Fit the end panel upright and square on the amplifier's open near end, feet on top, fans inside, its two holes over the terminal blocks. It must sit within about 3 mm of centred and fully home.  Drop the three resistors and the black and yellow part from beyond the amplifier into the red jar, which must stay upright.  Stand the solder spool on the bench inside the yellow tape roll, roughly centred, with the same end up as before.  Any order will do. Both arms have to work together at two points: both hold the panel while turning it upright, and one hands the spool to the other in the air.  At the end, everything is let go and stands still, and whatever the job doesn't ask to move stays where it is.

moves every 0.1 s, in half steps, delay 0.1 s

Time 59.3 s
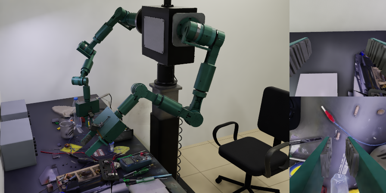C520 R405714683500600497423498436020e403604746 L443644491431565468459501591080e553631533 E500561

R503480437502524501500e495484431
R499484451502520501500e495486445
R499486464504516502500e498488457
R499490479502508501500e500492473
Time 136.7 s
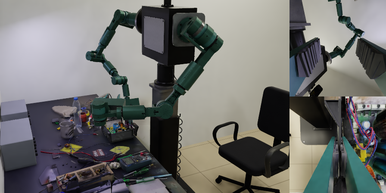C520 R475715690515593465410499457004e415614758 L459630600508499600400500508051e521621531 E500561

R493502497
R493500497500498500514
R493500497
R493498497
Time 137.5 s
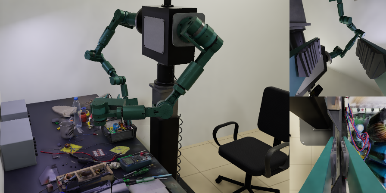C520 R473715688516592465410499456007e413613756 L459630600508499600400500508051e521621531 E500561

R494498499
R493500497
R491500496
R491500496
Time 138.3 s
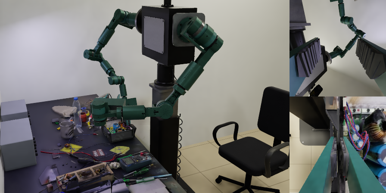C520 R471714687517592465410499456007e412612756 L459630600508499600400500508051e521621531 E500561

R489500495
R493500497
hold
hold
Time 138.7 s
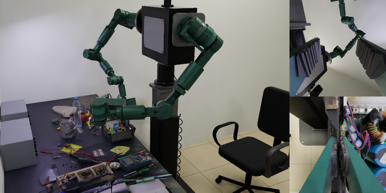C520 R470714687517592465410500456007e411611755 L459630600508499600400500508051e521621531 E500561

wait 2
R494500499
R493500497
R495500497
hold
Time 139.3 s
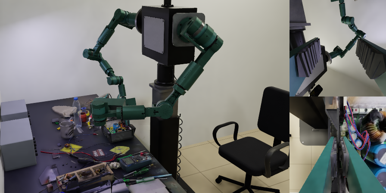C520 R470714687517592465410500456007e411611755 L459630600508499600400500508051e521621531 E500561

hold
hold
R501500503500500500506
R505500504500500500506
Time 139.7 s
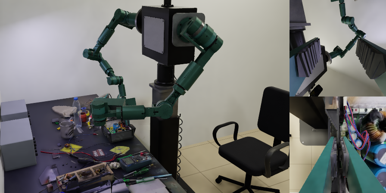C520 R470714687517592465410500456008e411611755 L459630600508499600400500508051e521621531 E500561

hold
R505500503500500500505
R509500504500500500505
R507500503
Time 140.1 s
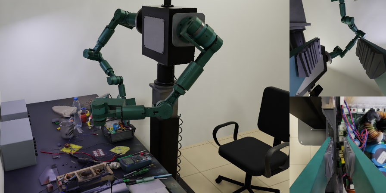C520 R469714687516592465410499456016e411611755 L459630600508499600400500508051e521621531 E500561

R504500502
hold
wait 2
R500488504
R498478508
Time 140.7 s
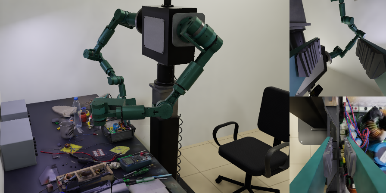C520 R470714687516592465410499456017e411611756 L459630600508499600400500508051e521621531 E500561

R493466514
R490454520
R487446523500500500507
R487444523500500500507
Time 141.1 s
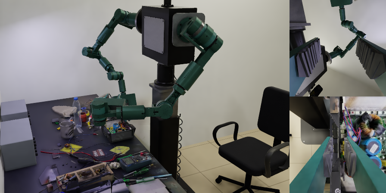C520 R469707689516592465410499456017e409608759 L459630600508499600400500508051e521621531 E500561

R487436527500500500519
R485426531500500500516
R486442524502500501516
R490458517502500501508
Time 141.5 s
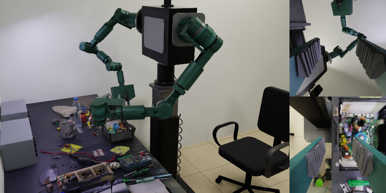C520 R466692695516592464410499456042e403600765 L459630600508499600400500508051e521621531 E500561

R496478509
R498496504
hold
hold
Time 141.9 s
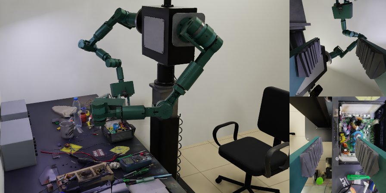C520 R465687697516592465410499456048e401598766 L459630600508499600400500508051e521621531 E500561

hold
hold
hold
hold
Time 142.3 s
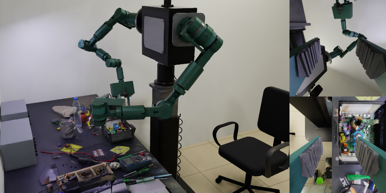C520 R465687697516592465410499456048e401598766 L459630600508499600400500508051e521621531 E500561

hold
hold
hold
hold
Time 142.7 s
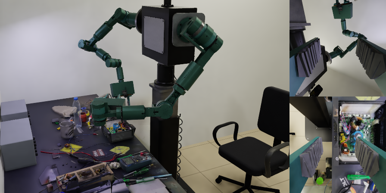C520 R465687697516592465410499456048e401598766 L459630600508499600400500508051e521621531 E500561

hold
hold
